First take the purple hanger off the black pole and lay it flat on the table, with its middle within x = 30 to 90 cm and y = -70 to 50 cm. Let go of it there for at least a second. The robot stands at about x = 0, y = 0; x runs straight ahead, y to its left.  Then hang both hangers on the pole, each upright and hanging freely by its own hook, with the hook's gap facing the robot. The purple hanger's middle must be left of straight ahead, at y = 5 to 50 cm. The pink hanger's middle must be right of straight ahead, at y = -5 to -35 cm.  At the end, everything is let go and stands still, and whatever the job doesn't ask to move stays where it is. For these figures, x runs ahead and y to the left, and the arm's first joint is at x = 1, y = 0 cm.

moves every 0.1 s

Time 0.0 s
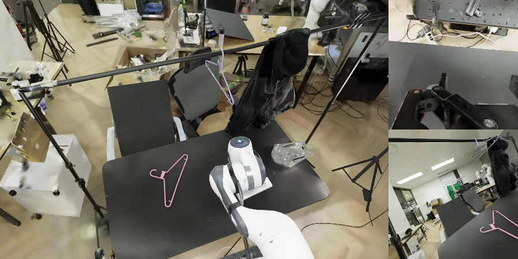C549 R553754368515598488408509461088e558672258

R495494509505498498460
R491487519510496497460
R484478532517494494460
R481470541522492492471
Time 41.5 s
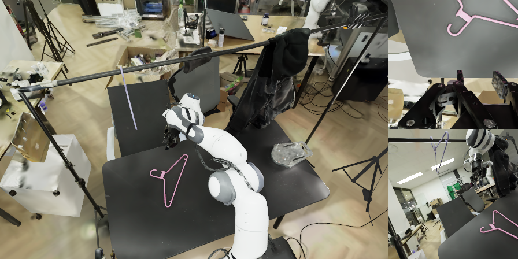C549 R460777456458589482537499407047e539704359

R504547519516482487500
R504547519515481487500
R503547519515481487500
R503547519514481487500
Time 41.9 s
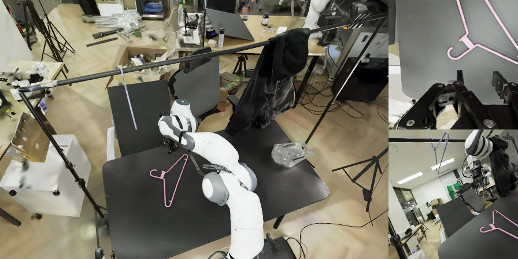C549 R462792459475596488554504416047e533709361

R503545519512481487500
R501532516509486491500
R500527516508488493500
R501523516507489494500
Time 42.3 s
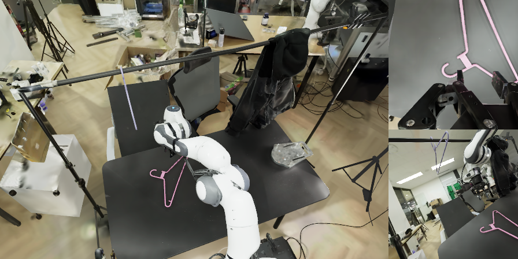C549 R463803461488599492567502426047e528714362

R502522515507489494500
R501520514506491495500
R499518512506492496500
R499515512505493497500
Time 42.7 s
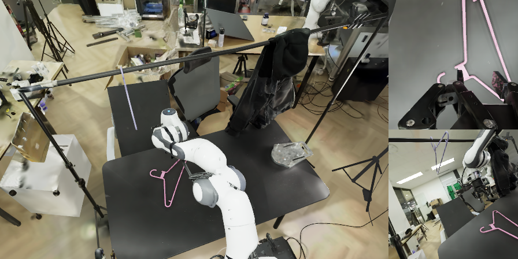C549 R464809462496600495573500432047e525718363

R499512511505494497500
R499511511504495498500
R499511510504495498500
R499511510504495498500
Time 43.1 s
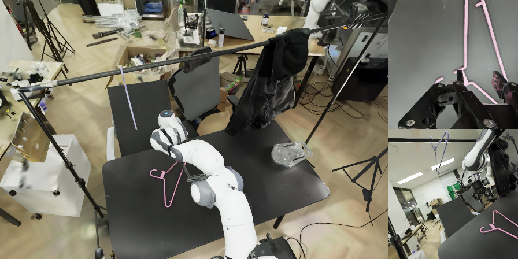C549 R464811464500600497576499436047e523720363

R499509509503496499500
R498506508503497500500
R498504507502498501500
R499502507
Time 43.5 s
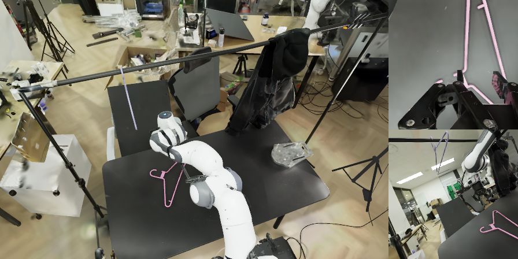C549 R464813464501600498578498437047e523722363

R499502506
R499502506
R499502505
R499502504
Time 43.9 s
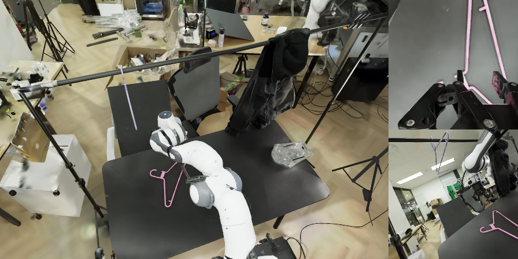C549 R464813465501600499578499438047e523722364

R499501502
hold
hold
hold
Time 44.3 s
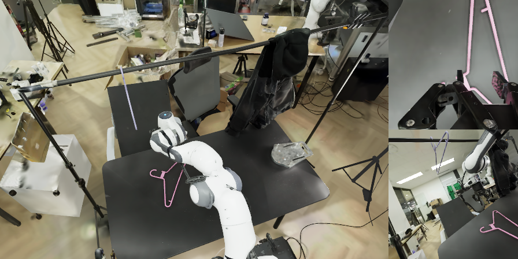C549 R464814466500600500578500438047e523723364

hold
hold
hold
hold
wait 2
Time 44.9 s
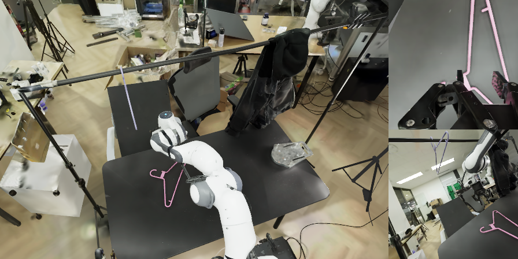C549 R464813466500600500578500438047e523723364

hold
R501511498
R501522498
R501536498
R502546498
R502544499
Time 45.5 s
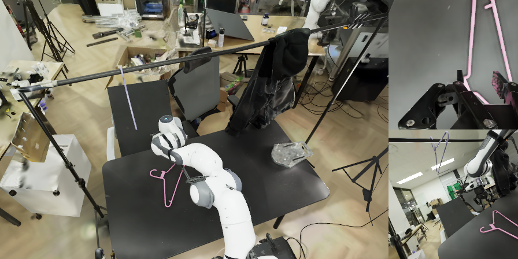C549 R464821465499600499579500438047e523726365

R503544500
R503540501
R503533502
R502529503
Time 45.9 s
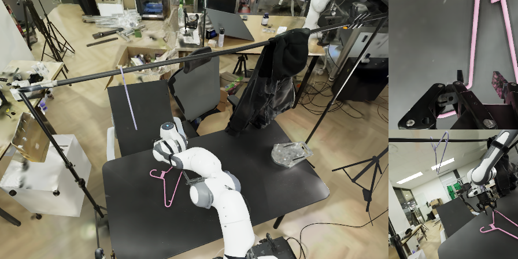C549 R464834464499600498579500438047e523731366

R502524504
R501520505
R501517506
R500512507
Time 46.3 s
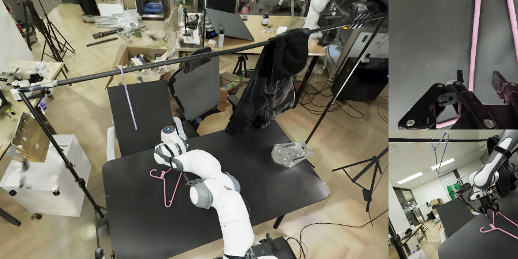C549 R464841463499600498579500438047e523735367

R500510507
R499509507
R499509507502500498500
R499510507502500498500
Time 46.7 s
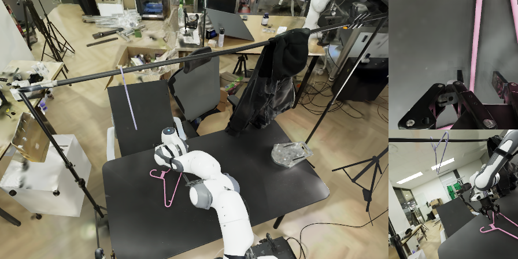C549 R465843463498600498579500438047e522737367

R499511507502500498500
R499508507502500498500
R500505507502500498500
R500502507503500498500
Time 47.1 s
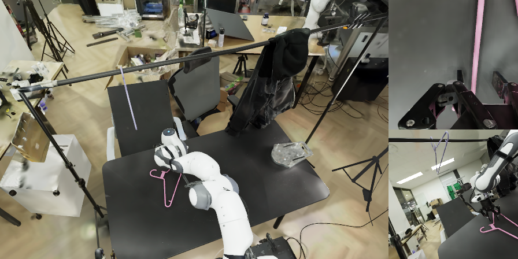C549 R464846463499600498578499438047e522739367

R500501507503500498500
R500500506
R500500505
R499500504
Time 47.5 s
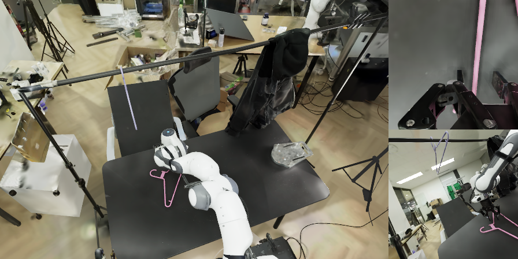C549 R465846464500600499579500439047e521739367

R499500503
R499501502
hold
hold
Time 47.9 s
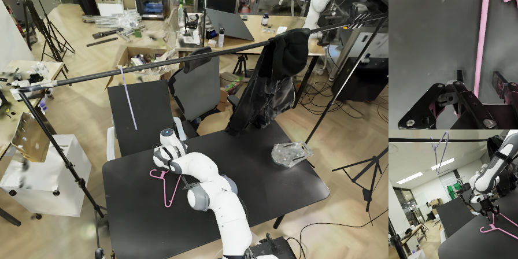C549 R464846465501600501579500439047e520740366

hold
hold
hold
hold
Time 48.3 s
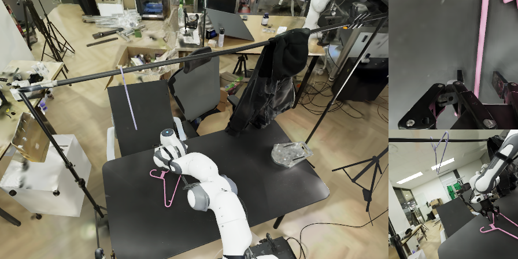C549 R465846465501600501579500438047e520740366

R499499499
hold
hold
hold
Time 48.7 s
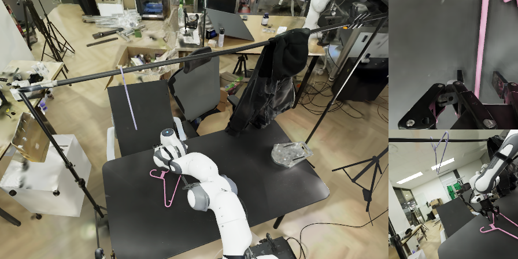C549 R464846465500600500578500438047e520740366

hold
R500499499499500500460
R500499499499500500460
R501500499499500500460
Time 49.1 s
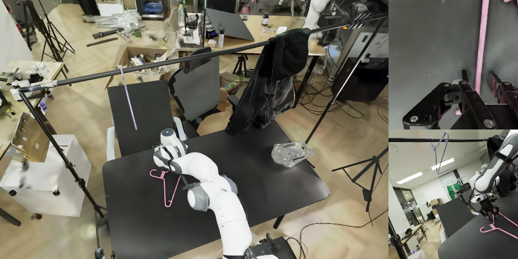C549 R464846465500600500578500438029e520740366

R501500499499499500467
R501500499499499500476
R501500499499499500486
R501501499499499500494
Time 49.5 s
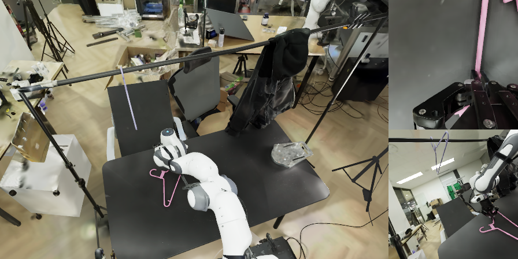C549 R464846465500600500578500438006e520741366

R501501500500499500494
R500490499500499500495
R499480499
R501463500501501500494
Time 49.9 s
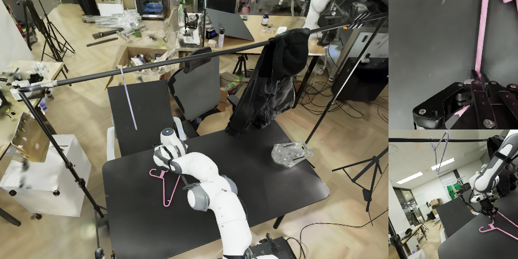C549 R464845466500600500578500438006e520740366

R505447500501502498495
R514436503504508495495
R521432504507514493495
R530437504510519490495
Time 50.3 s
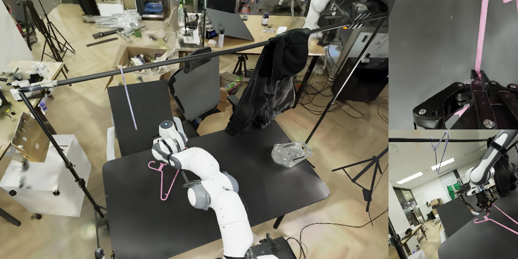C549 R464831469501600504575502434006e521733366

R537444504512521488495
R541450505513522487495
R540452506515523488495
R540453508517523489495
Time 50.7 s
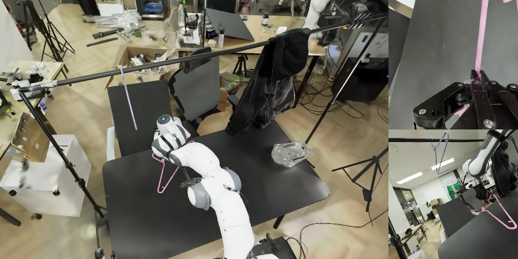C549 R473814474513598515558505418006e521721362

R539452509518523490495
R539451509519522491495
R538451509520522492495
R538451509521521493495
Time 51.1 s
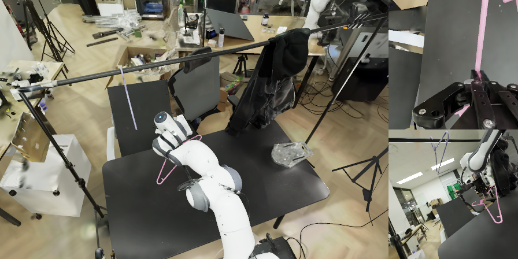C549 R481801480525593527539515409006e520713358

R538451509521521493495
R538452509522520494495
R538452509522520495495
R537452509523519497495
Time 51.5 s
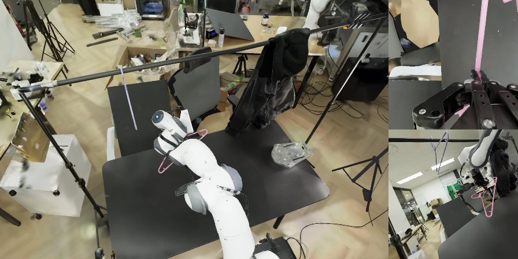C549 R490787485537585538522532408006e518707355

R537452509523519498495
R537452509524518499495
R537452509524517499495
R536453509525516499495
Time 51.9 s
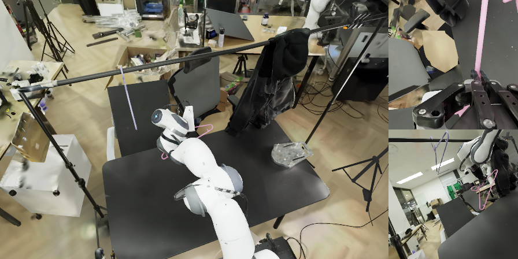C549 R498773490547574548506552415006e517702351

R536454509525515500495
R535454508525514501495
R536455508525514502495
R536455508526513502495
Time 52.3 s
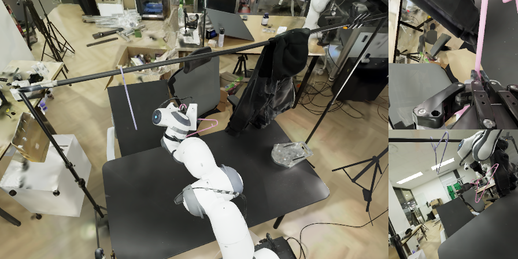C549 R506759495556561557495571430006e517700349

R536455509526512503495
R535455509526511503495
R535456509526510503495
R535456509527509504495
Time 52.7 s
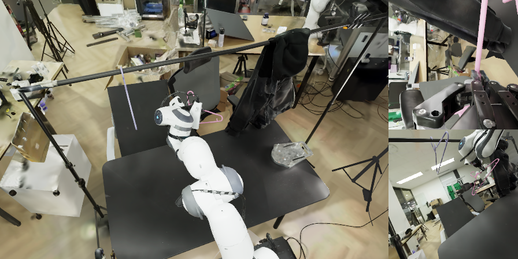C549 R514747499562548563487585449006e516698348

R534456510527508504495
R534457510527506505495
R534457511527505505495
R534456511527504505495
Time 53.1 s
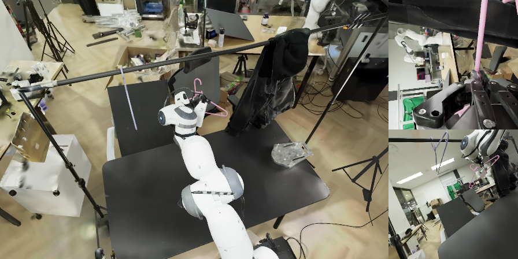C549 R523732504567529569480596478006e517697347

R534456512527504505495
R534455513527503505495
R533454514528502505495
R532447514526501504495
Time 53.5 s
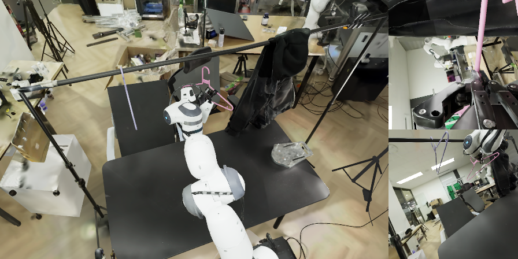C549 R531717508569514571475597506006e517697347

R530442514524500504495
R525437511518499503495
R521435509514498502495
R518435505509498501495
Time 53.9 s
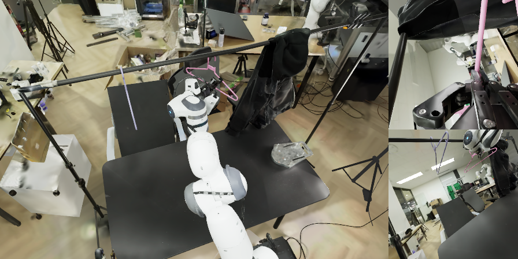C549 R536698510570502571472593524006e519696347

R516436502505498500495
R515446500
R515456500
R514475500
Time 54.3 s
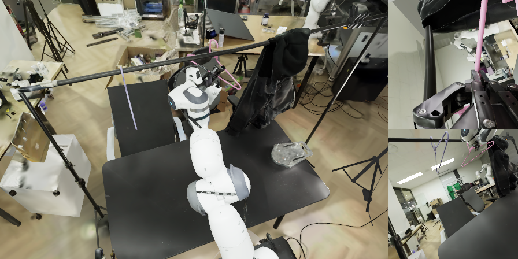C549 R537681509570498572473592529006e521695348

R512490502497498501495
R511500502497498501495
R511504502497498501495
R511504502497498501495
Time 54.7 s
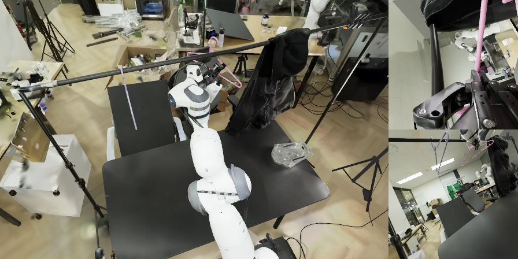C549 R538679510569498572473592529006e522695348

R511504502497499501495
R510503501497499501495
R507502500
R503501499
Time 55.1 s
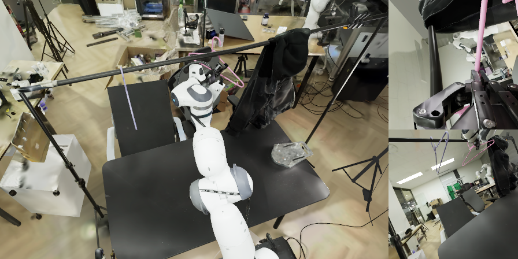C549 R540679510569500572472592527006e524695348

R500502498
R499503498
R499504498
R500503499
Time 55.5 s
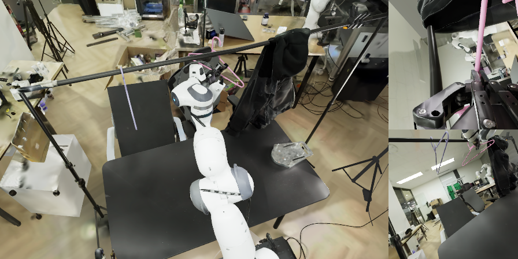C549 R540679510569501573471592526006e524695348

R500502499
hold
hold
hold
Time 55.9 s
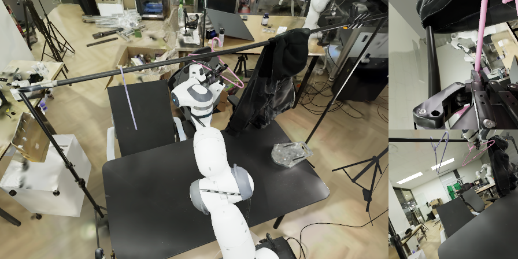C549 R540680510568501573471592526006e524694348

hold
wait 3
R507499495500499500495
R512499490
R516499484
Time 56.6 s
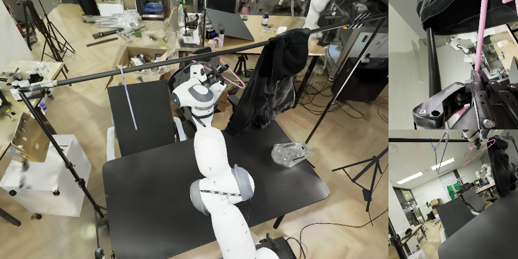C549 R542680509569502573471593525006e524693346

R517498479500501500495
R516499477501504500495
R514500475501506501495
R513502475502509500495
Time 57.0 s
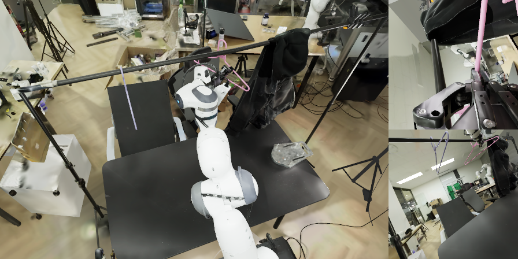C549 R547680503571503570472593524006e525687341

R512502475502510500495
R506506480502512499495
R501509486503512499495
R498506492503509499495
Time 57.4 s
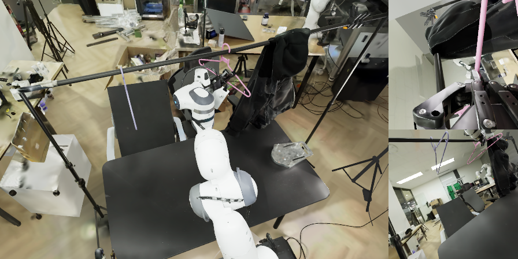C549 R549682497578504563474593526006e523686339

R496508497503509499495
R496508499503509499495
R495507501504509499495
R494503503504507499495
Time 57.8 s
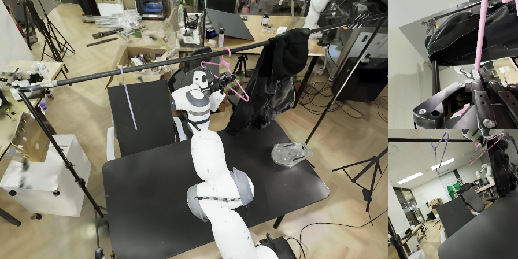C549 R549686495582505558476593526006e521688340

R493502504505507499495
R493501504505507498495
R493502504505508498495
R494503504504507499495
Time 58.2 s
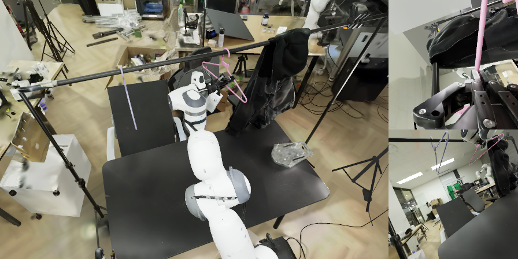C549 R548687495584504554478593529006e520691342

R495503504504506499495
R497502505503504499495
R498502505503503499495
R499502505503503500495
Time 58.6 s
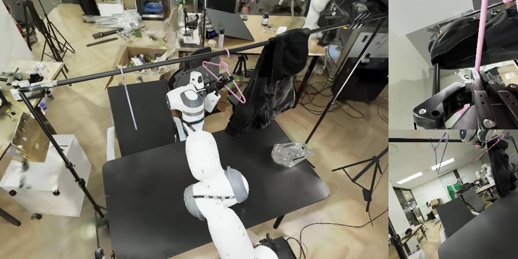C549 R547687495585503552479593530006e519692343

R499502505503503500495
R499502505503503500495
R499501505
R499501503
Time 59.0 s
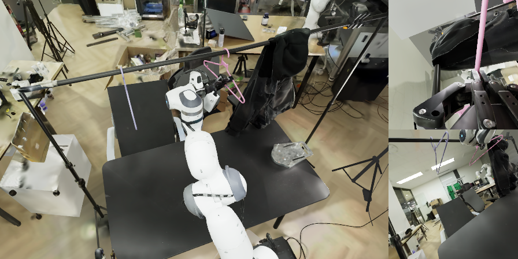C549 R547688496587501550480593532006e518695346

hold
hold
hold
hold
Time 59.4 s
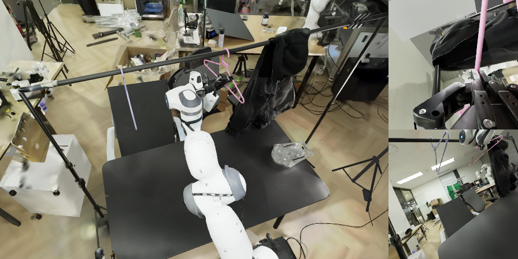C549 R547688496587501549480592533006e518696347

hold
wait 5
R499499499499499500540
R499499499499499500540
R499498499499499500538
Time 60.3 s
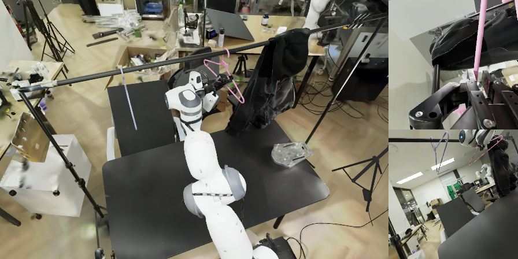C549 R547689496587501550480592533022e518696347

R500498499499499500529
R496498491499499500520
R490500484499499500511
R481502473
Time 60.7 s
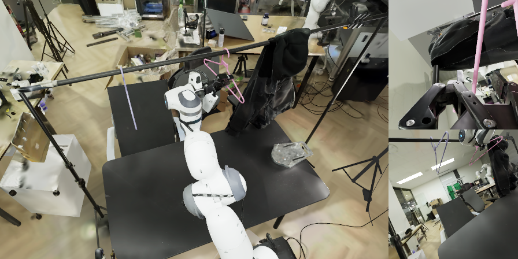C549 R545689495586503550479592532047e518694345

R476502464
R479501464
R483502465
R488501469502501498500
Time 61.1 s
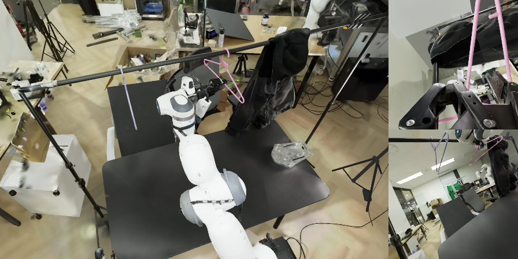C549 R537690486586504551478593530047e516689338

R492500472503502498500
R495499476503502498500
R497498480503502498500
R498496483504501498500
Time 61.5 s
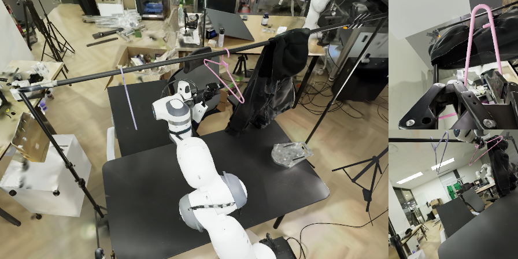C549 R533692481586504551478593529047e515685333

R499495485504501498500
R500494486504501498500
R500494487504502498500
R499494487504502498500
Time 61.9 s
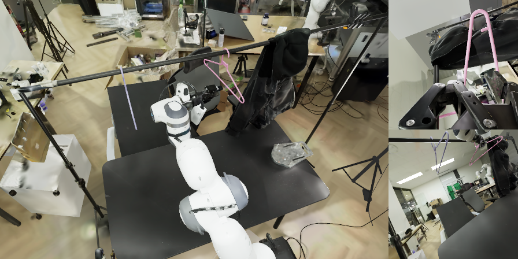C549 R532692478586504551478593529047e516684331

R500494489504502498500
R501493492504502498500
R503492494504501498500
R504492495504501498500
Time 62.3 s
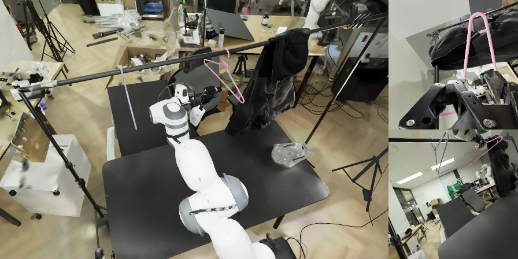C549 R531693476586505551478593529047e516683330

R504492496504501498500
R504492496504501498500
R503493497503502498500
R502495498
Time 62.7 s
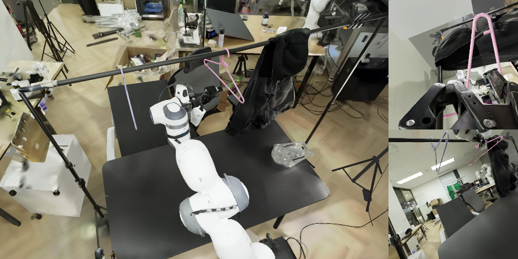C549 R532691476586503551479593531047e516683329

R501497499
hold
hold
hold
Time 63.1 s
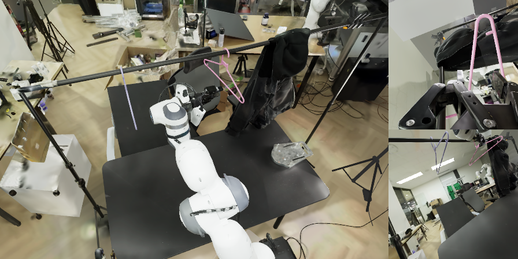C549 R532691475587502550480592532047e516683329

hold
hold
hold
hold
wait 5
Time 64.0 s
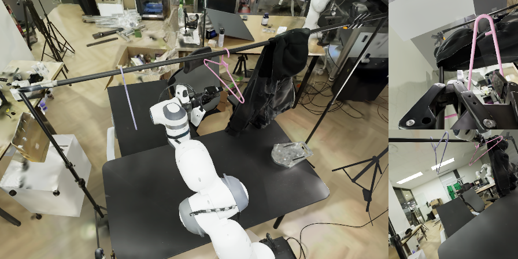C549 R532691475587501550480593532047e516683329

hold
hold
hold
hold
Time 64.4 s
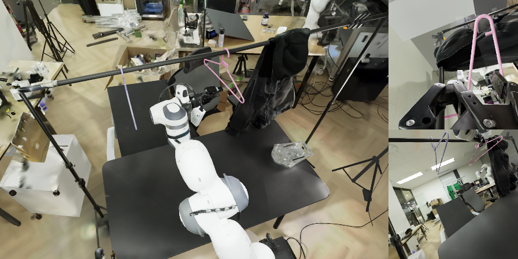C549 R532691475587501550480593532047e516683329

done
